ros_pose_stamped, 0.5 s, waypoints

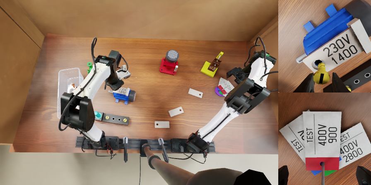R 367 -521 90, -1 2 -100, -85 -53 0, 79. L 298 175 137, -1 -2 -100, -71 -71 2, 19. Camera -37 23 930, 36 2 -93, 4 -100 -1
right_pose: {position: {x: 0.3671, y: -0.5209, z: 0.0897}, orientation: {x: -0.875, y: 0.484, z: 0.006, w: 0.006}}
right_gripper: {position: 0.0794}
left_pose: {position: {x: 0.2977, y: 0.1751, z: 0.1365}, orientation: {x: 0.923, y: -0.384, z: 0.000, w: 0.013}}
left_gripper: {position: 0.0189}

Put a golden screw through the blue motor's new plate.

right_pose: {position: {x: 0.3673, y: -0.5210, z: 0.0897}, orientation: {x: -0.875, y: 0.484, z: 0.006, w: 0.006}}
right_gripper: {position: 0.0798}
left_pose: {position: {x: 0.2986, y: 0.1787, z: 0.1371}, orientation: {x: 0.926, y: -0.378, z: 0.004, w: 0.002}}
left_gripper: {position: 0.0139}
